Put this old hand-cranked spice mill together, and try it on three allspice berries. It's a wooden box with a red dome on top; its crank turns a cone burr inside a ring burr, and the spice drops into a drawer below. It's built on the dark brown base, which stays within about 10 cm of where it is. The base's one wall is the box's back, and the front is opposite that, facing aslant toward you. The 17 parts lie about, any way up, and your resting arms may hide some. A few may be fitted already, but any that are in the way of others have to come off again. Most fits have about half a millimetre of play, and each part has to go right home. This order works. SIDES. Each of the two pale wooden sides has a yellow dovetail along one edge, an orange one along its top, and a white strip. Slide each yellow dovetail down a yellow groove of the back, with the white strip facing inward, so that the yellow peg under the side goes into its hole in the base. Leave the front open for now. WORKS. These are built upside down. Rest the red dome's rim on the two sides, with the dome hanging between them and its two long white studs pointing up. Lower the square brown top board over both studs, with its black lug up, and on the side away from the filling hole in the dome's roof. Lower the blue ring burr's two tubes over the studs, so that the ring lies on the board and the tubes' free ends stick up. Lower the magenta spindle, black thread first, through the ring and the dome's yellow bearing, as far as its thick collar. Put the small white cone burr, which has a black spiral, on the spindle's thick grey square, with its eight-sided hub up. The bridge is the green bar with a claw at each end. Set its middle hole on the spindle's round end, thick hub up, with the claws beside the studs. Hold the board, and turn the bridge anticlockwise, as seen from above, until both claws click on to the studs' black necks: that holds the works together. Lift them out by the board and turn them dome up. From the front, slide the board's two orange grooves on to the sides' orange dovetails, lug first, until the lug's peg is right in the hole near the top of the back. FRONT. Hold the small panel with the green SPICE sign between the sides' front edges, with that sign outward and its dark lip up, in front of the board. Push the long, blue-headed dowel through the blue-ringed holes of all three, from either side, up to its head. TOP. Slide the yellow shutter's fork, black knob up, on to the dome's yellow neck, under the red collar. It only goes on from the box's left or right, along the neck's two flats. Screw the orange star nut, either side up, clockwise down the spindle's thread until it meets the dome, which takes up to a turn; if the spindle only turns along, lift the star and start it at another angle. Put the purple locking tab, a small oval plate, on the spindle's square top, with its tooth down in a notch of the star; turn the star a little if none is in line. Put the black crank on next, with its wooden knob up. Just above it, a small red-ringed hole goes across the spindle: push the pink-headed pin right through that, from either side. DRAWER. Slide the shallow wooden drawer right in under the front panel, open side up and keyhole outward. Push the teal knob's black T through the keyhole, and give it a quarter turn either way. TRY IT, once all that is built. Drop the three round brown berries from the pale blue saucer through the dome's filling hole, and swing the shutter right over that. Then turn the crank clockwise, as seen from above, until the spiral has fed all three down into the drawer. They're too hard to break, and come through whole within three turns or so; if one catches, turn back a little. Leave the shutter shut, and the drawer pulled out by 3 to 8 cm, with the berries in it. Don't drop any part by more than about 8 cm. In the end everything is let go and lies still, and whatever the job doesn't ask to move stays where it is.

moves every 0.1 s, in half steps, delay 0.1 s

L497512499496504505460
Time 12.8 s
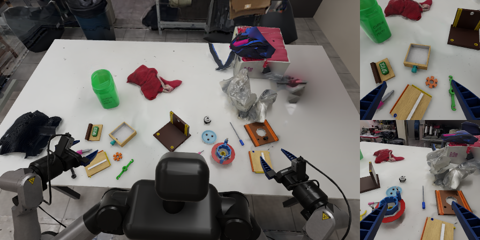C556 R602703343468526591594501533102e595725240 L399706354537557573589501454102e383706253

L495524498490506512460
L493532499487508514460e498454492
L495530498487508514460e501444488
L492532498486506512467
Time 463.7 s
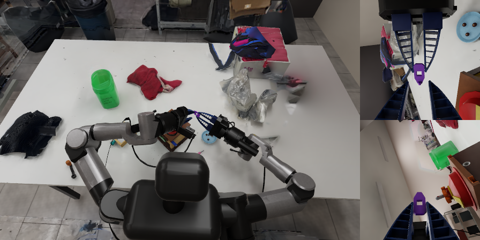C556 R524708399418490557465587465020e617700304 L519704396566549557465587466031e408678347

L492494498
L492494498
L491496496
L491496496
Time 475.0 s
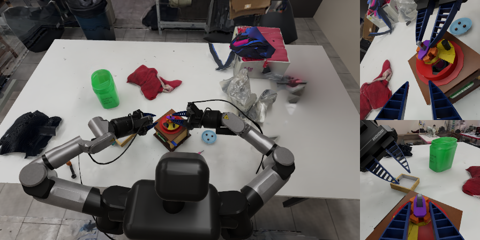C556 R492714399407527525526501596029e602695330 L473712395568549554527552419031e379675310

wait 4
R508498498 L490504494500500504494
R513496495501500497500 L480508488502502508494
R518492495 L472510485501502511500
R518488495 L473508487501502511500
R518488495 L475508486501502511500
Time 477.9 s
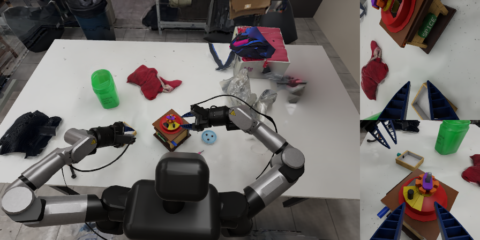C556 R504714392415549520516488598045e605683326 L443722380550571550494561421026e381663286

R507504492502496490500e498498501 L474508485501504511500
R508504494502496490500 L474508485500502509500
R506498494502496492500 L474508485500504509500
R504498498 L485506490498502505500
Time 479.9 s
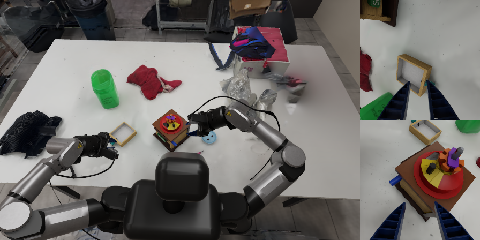C556 R512722385431572513497479598045e603678327 L420730368534583545464555425026e384660273

R503504494502496495500 L480504492499502507500
R507508492502494492500 L476506488500504509500
R509510491502494490500 L472508485500504509500
R509510491502494492500 L472508485498504510500
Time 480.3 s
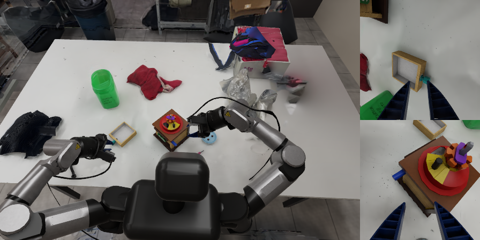C556 R513724384435575512493479597045e603678327 L415731366531585544459553426026e385660271

R508510489502494492500 L470508486498504510500e509490491
R510512490500496491500 L471506488500504509500
R510510493502496490500 L473506487500504509500
R506504494502496495500 L482504491498502505500
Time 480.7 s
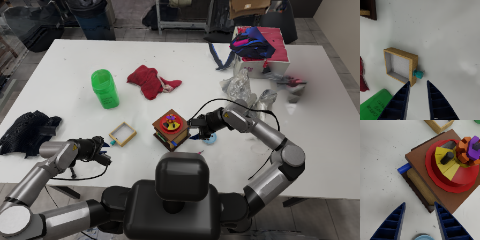C556 R515727382439579510488478597045e603677328 L410733364527587542453550427026e386659270

R505504493500496496500 L481506490498502505500
R507508492501496493500 L476506488500504509500
R509510491502494490500 L472508485498506510500
R508510489500492491500 L472508485498506510500
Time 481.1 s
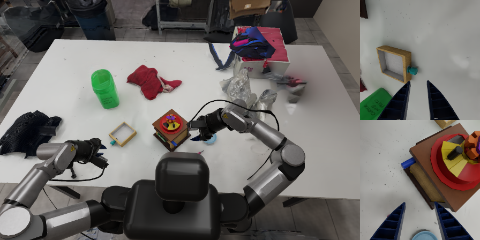C556 R517729380443582509484478596045e602677328 L406734362524588541449547428026e387659268

R507510492500494491500 L472508485498504510500
R508512494502496490500 L472506485498504510500
R509510491502494492500 L472506485498504508500
R505506493500496496500 L482504491498502505500
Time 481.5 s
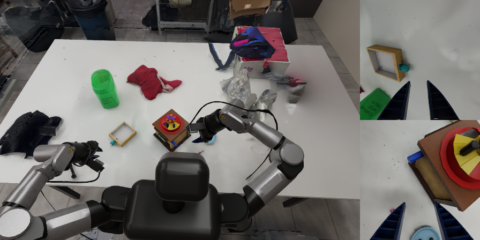C556 R518731379448585507478479595045e602676329 L401736359520590539443543430026e387659267

R506506494500496496500 L482504491499502507500
R508508494501494493500 L476506488498506508500
R510510493502494490500 L472508485498506508500
R507510492502494490500 L472508485498504508500
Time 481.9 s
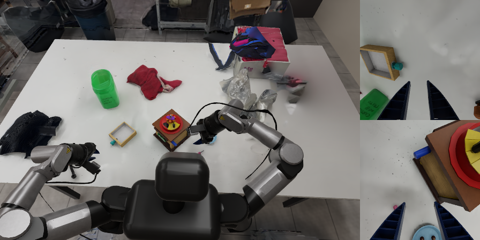C556 R520733377451587505474480594045e601676329 L397737357516591537439539432026e388658266

R507510492500494491500 L472508485498504510500
R509512491500494491500 L472508485498504510500
R509512491500494491500 L472506485498506510500
R504506495500496496500e495482498 L482504491498504505500
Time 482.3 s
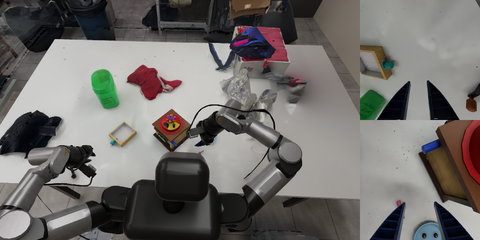C556 R522736375457590503469482593045e600675330 L391738354512593536434534434026e388658265

R504506495502496495500e493480499 L481504490498502505500
R509506495500496491500 L477506487498504508500
R508510494500494491500 L472508485496504509500
R506510494500494491500 L472508485496504509500
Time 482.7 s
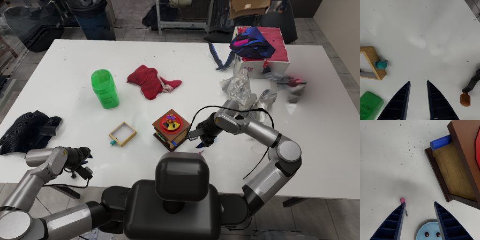C556 R523738374461592502465483592045e599673330 L388739353509593535430531435026e388658264

R508512494500494491500 L471508484498506508500
R507510492500492491500 L471508484498506508500
R507510492500492491500e492482502 L472506485498504508500e508490498
R506510494500494491500e489480501 L472506485496504509500e507490501
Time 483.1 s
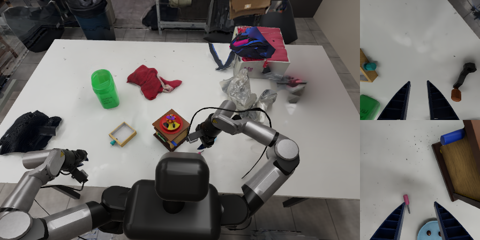C556 R524741373467594500459486590045e597673332 L382741350505595532426525438026e389658264

R506510494500494491500 L472506485496504509500
R506510494500494491500 L472506485497506511500
R508512494500494491500 L474508485496506509500
R506510494500494491500 L474508485498504508500
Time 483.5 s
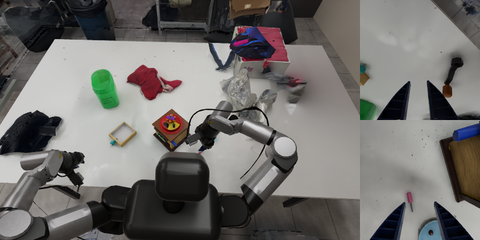C556 R526743371473596498455489589046e595671333 L377743347500595530422519441026e389657264

R506510494498494492500e487482505 L472508485498504508500
R504508495499494494500e486480503 L475506486498504508500
R504504500502496495500 L482504491498502505500
R504504498500496496500 L485504492498502505500
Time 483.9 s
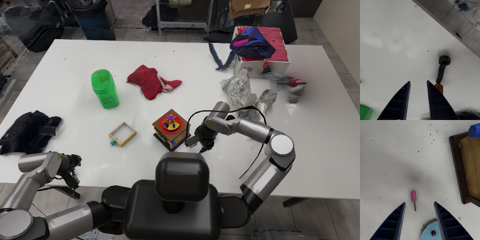C556 R527746370478597496451492587045e593669334 L373744345497596528419514443026e390657264

R503506496499496494500 L482504491497504506500
R504506498499496494500 L482504491497504506500
R502504499500496496500e488482502 L484504491
R503504501500498496500e487478500 L486504491497502504500
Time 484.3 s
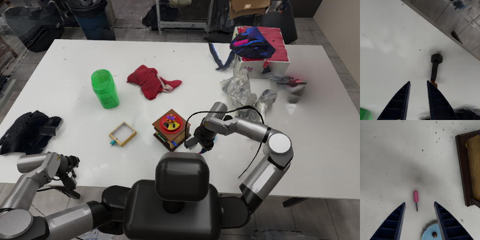C556 R527747369482598495448495585045e592669335 L369745343493596527417510445026e390657264

R503502501500498496500 L487502493
R502502499 L488502495497502504500
R502502499499498498500 L490504494497502504500
R502502499500498496500 L490504494
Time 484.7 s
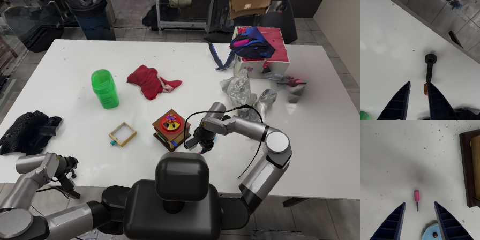C556 R528748369484599494446496584045e590666335 L367746342492596526416507446026e390657264

R502502499e489486501 L490502494499502503500
R502500499501498497500e490484498 L491502496499502503500
R502500499 L491502496497502504500
R499502498498498496500 L491500496
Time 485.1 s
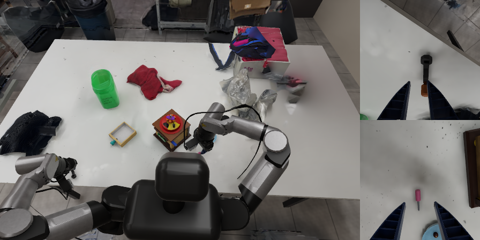C556 R529749369486599494445497584045e589665335 L365746341491596525416506447026e389657264

R501502497 L491502496499502503500
R502500499499498498500 L491502496500502504500
R502500499 L491502496500502504500
R502502499501498497500 L493502495497502504500
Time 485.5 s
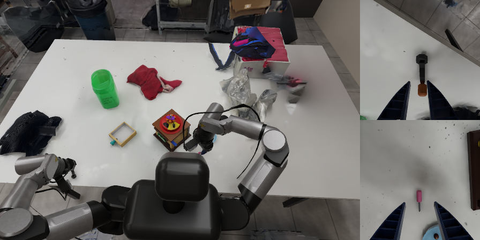C556 R529750369488599493444499583045e588665336 L363747341489596525415503448026e389657264

R502502499 L492502493
L495500496
hold
hold
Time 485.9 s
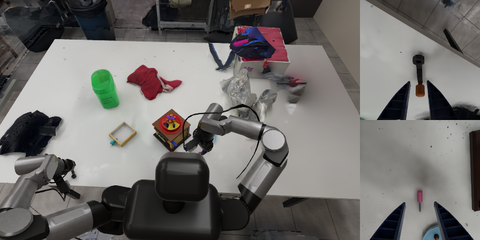C556 R529750369489599493443499582046e587665336 L363747340488596524414502449026e389657264

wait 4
R500512500499500498500 L498510501
R500524500 L499520503
R496530497 L502524504
R498528496 L501522502500502500500
R498524496 L501520502
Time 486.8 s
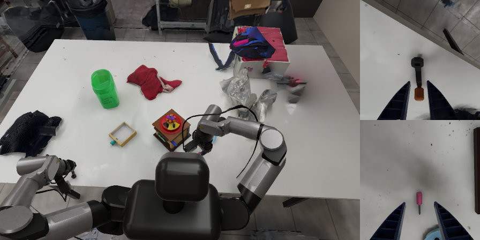C556 R529754369490599493443500582046e587666337 L362750340487596524414501448026e389657265

R499518498 L503516501
R498516496 L504516503
R496516497 L504518503
R498516496 L503518501
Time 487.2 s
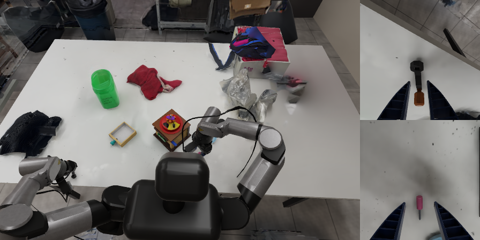C556 R529757369490599493443500582046e586667338 L362753341487596524414501449026e388658266

R499516498 L503516501499500503500
R499514498 L501514502
R498512496 L504514503
R496512497 L502512504
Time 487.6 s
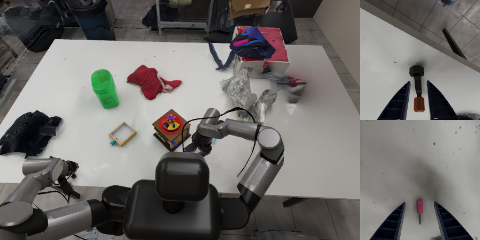C556 R528760369490599493443500582046e586668338 L362756341486596524414500449026e387658268

R497512499 L503510501
R499508498 L503508501
R499504498 L501508502
L501510502
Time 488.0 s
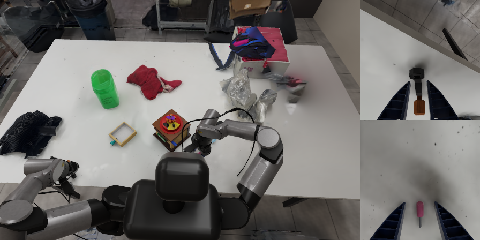C556 R528761368490599493443500582046e586669339 L362758341486596524414500449026e387658269

L501510502
L501510502
L499510503
L499510503
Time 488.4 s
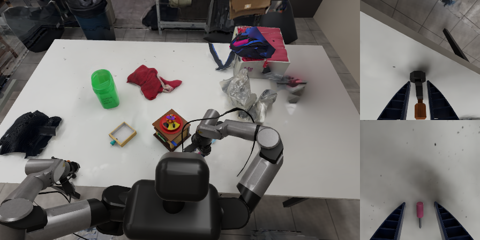C556 R528761368490599493443500582046e586669339 L362759342486596524414500449026e386658270

L499510503
L501510502
L500508500
hold
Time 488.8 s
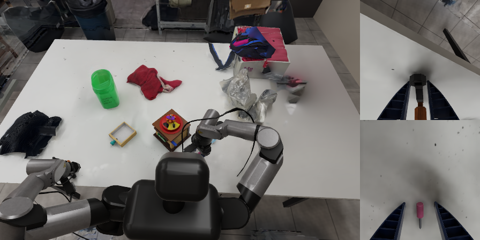C556 R528762368490599493443500582046e586669339 L361761342486596524414500449026e386659271

hold
R500500500500500500460 L501500502500500500474
R500500500500500500460 L501500502500500500474
R500500500500500500468 L500500500500500500487
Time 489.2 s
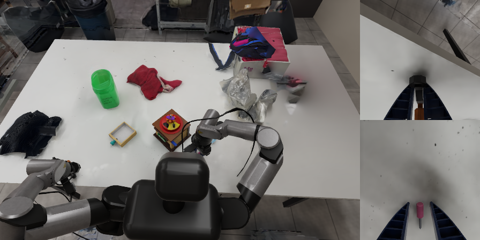C556 R528762368490599493443500582022e586669339 L362761342486596524414500449012e386659271

R500500500500500500487 L500500500500500500489
R500500500500500500490 L500500500500500500489
R500500500500500500490 L500500500502500499489
R500500500500500500490
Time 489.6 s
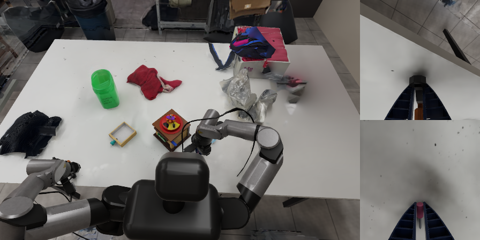C556 R528762368490599493443500582010e586669339 L361761342486596524414500449012e386659271

hold
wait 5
R500478500500502500490 L506472503500502500490
R499458503499504503490 L513444507502504499490
R495460507 L516446517504506500490
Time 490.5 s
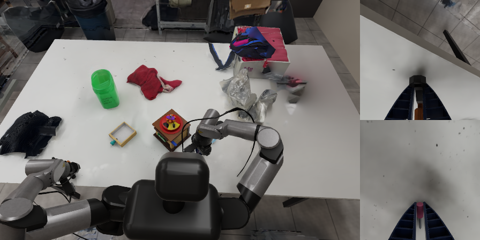C556 R528760367490599492444501583010e586668339 L362758342487596523414501449012e386658270

R496474509502504504490 L517466516503506501490
R496482505500504504490 L521476514503506501490
R498482505500506504490 L521476514503506501490
R498482505500506504490 L522478511
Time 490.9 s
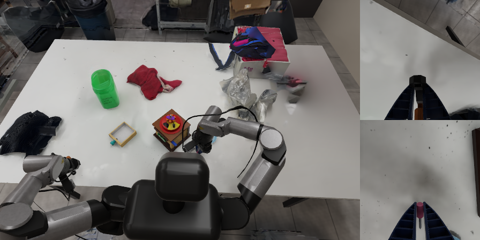C556 R528755368487599492446499584010e587667337 L366751344488596526412501452012e388657267

R496482505 L523478513502506499490
R496482505501504502490 L520478512502506499490
R496484505500504504490 L520480512503506501490
R496486505500506504490 L523484513503506501490
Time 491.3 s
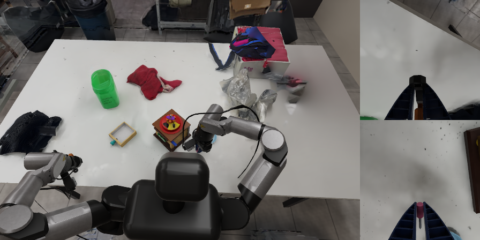C556 R527752369485599492449499586010e588666336 L370748346489596527411502455012e388657266

R497488506500506504490 L525484514502506499490
R496488505500506504490 L526484515502506499490
R495486507500506504490 L526484515503506501490e506490506
R494486506498506505490 L526484515501506502490e506490506
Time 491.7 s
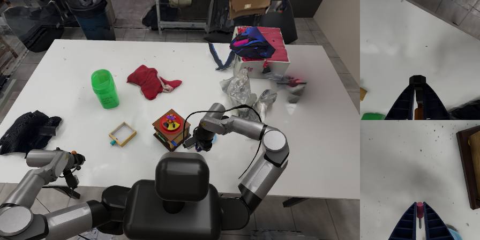C556 R526751370482598493452498588010e589666336 L374745348490595528409503459012e389657266

R496486505500506504490 L524484512501506502490
R498488505500506504490 L522488511
R496490505500506504490 L524488512502504499490
R494490506498506505490 L525488514502506499490
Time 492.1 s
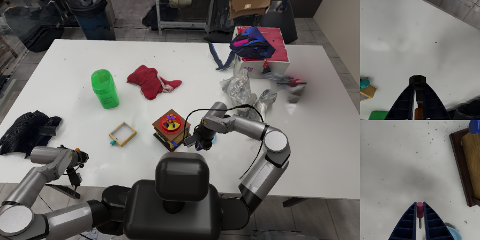C556 R526749370479597493456497590010e589666335 L379742350491595529408503461012e389656267

R496490505498506505490 L528488515502506499490
R497490506498506505490 L528486515500506500490
R496490505498508505490 L528486515500506500490
R496490505500508504490 L528486515503506501490
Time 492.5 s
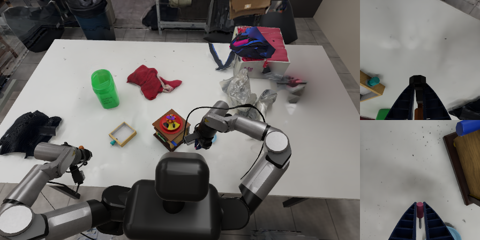C556 R525747371475597493460497592010e590666335 L383740352492595529407503464012e389656268

R496488505500506504490 L528488515503506501490
R496490505498506505490 L524488512
R494490506498506505490 L523488513502506499490
R496490505498506505490 L525488514502506499490
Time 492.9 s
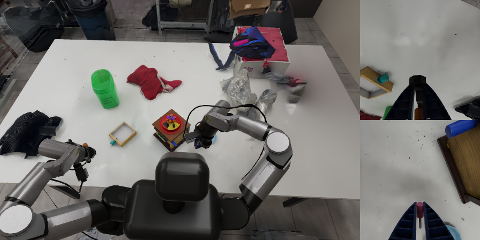C556 R524746372472596493465497593010e591666334 L388738355493595531406504467012e388656269

R496488505498506505490 L528488515
R497490506498508505490 L528488515501506502490
R495490507498508505490 L527488513501506502490
R494490506498508505490 L527488513503506501490
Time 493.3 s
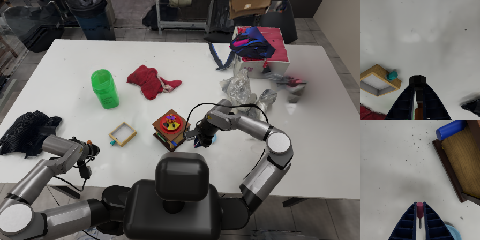C556 R523744373469595493469497595010e591666334 L393735357494595532405504470012e388656271

R494490506498508505490 L527488513503506501490
R496490505500506504490 L523490513
R497490506500506504490 L524490515501504502490
R496490505498506505490 L525490514501506502490
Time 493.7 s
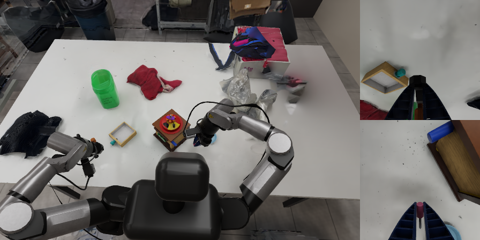C556 R523743374466594494474497596010e592666333 L398733359495594533404504472012e387656273

R496490505497506506490 L527488513500506500490
R497490506498506505490 L527488513500506500490e501494515
R497488506498506505490 L528488515e501494515
R496488505498508505490 L526488515503504501490
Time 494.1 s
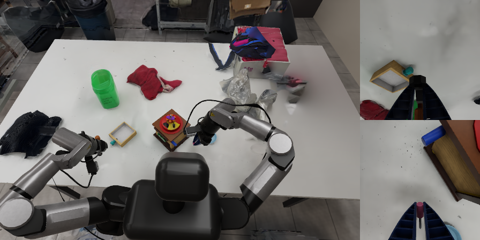C556 R522742375463592493478498597010e592666333 L403731362496594533403504475012e386656277

R496490505498508505490 L525488514
R496490505497506504490 L522490511503504501490
R496490505497506504490 L524490512503506501490
R496490505498506505490 L524490512
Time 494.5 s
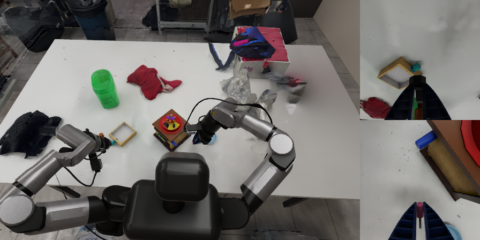C556 R521740375460591494483499598010e593666333 L408729364497594534403505477012e385656280

R496490505498506505490 L527490513501506502490
R497490506497506506490 L526490515
R494488506497506506490 L526488515502504499490
R496490505497506504490 L526486515504504498490
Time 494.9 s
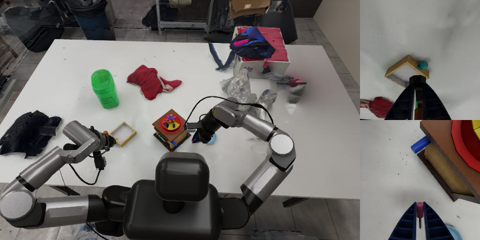C556 R520739376457590494486500599010e593667332 L413728366497594534402504480012e384658284

R496490505497506504490 L525488514503504501490
R496490505498506505490 L523490513
R496490505498506505490 L524488515503504501490
R497490504498506505490 L526488515503506501490e497506524
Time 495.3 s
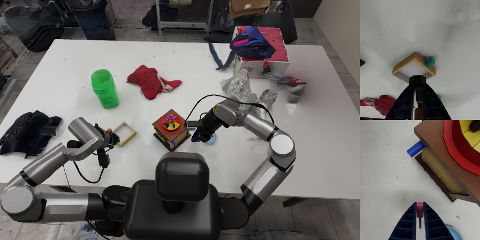C556 R519737377454588494491502600010e594667332 L418726368498594535402504482012e382660290

R496488505497506506490 L526488515502506499490e497508529
R497488506496506505490 L525490514
R497490506497506504490 L525488514503504501490
R495490503498506505490 L528488515504506500490
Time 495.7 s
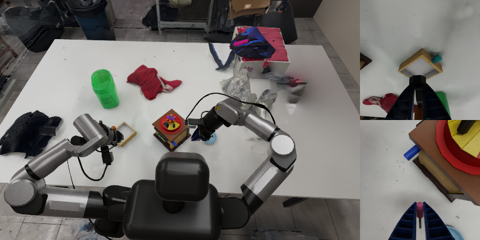C556 R519736378451587494495504600010e594667332 L423724371499594535401504485012e381664297

R493490504497506506490 L529488516
R496490505497506504490 L525488514
R496490505497506504490e498492496 L531484515504506498490
R495490503497506506490 L524486515
